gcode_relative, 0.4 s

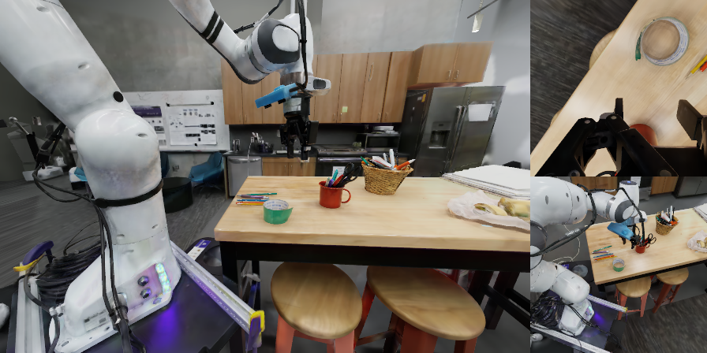R 360 -198 202, -4 -6 -100, 37 92 -7, 56. Camera -107 -439 286, 76 59 -27, 61 -79 -2

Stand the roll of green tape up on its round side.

G91 G1 X-0.6 Y0.2 Z-21.7 A6.4 B4.1 C-14.9 S43.7
